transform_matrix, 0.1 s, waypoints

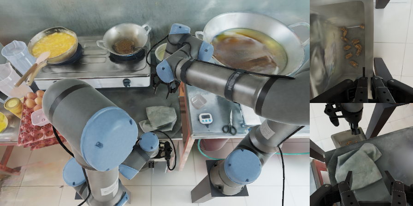R 347 -14 203, -38 26 -89, 34 93 12, 58. L 119 42 -62, 7 0 -100, -100 -1 -7, 5. Camera -166 3 930, 54 2 -84, -1 -100 -3
right matrix: -0.857 0.344 -0.384 0.347 0.257 0.931 0.260 -0.014 0.446 0.124 -0.886 0.203; gripper: 0.058
left matrix: 0.007 -0.997 0.072 0.119 -1.000 -0.007 0.001 0.042 -0.001 -0.072 -0.997 -0.062; gripper: 0.005

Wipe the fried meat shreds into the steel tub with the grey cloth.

right matrix: -0.856 0.346 -0.385 0.346 0.259 0.930 0.259 -0.014 0.448 0.122 -0.886 0.201
left matrix: 0.021 -0.997 0.073 0.113 -1.000 -0.021 -0.002 0.042 0.004 -0.073 -0.997 -0.061; gripper: 0.000
